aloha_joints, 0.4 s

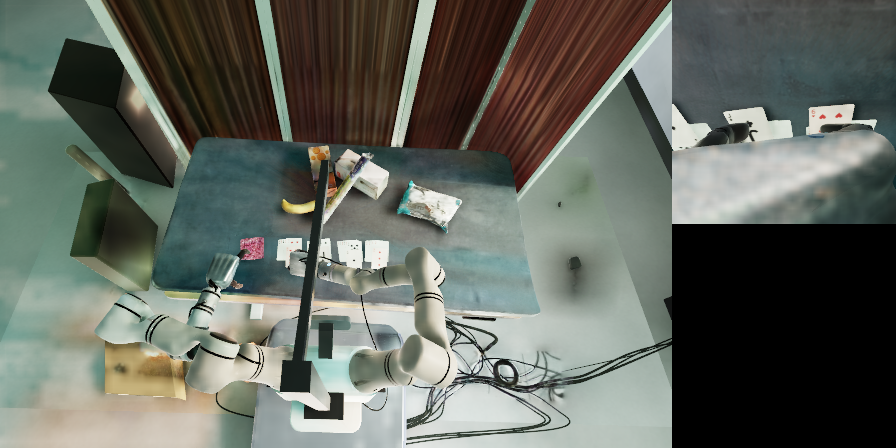R joints 75 -103 17 -77 -59 20 -80, 385 98 60, 23 -5 -97, 6 100 -4, 69, tips -24 82 139, -31 140 144, -31 81 87, -46 85 74, -65 86 72. L joints -22 -67 17 -111 80 91 32, 324 295 161, 30 -44 -85, 90 -18 41, 100, tips 8 67 148, 18 157 145, 23 83 92, 38 90 76, 56 92 67. Camera -116 -47 1329, 47 3 -88, 3 -100 -2
[-0.384, -1.167, 0.296, -1.941, 1.400, 1.590, 0.553, 1.00, 0.008, 0.067, 0.148, 0.018, 0.157, 0.145, 0.023, 0.083, 0.092, 0.038, 0.090, 0.076, 0.056, 0.092, 0.067, 1.304, -1.799, 0.289, -1.350, -1.022, 0.346, -1.389, 0.69, -0.024, 0.082, 0.139, -0.031, 0.140, 0.144, -0.031, 0.081, 0.087, -0.046, 0.085, 0.074, -0.065, 0.086, 0.072]

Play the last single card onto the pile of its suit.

[-0.384, -1.167, 0.296, -1.941, 1.400, 1.590, 0.553, 1.00, 0.008, 0.067, 0.148, 0.018, 0.157, 0.145, 0.023, 0.083, 0.092, 0.038, 0.090, 0.076, 0.056, 0.092, 0.067, 1.225, -1.660, 0.166, -1.648, -0.879, 0.546, -1.507, 0.77, -0.024, 0.083, 0.138, -0.031, 0.139, 0.144, -0.031, 0.081, 0.087, -0.046, 0.085, 0.074, -0.065, 0.086, 0.072]
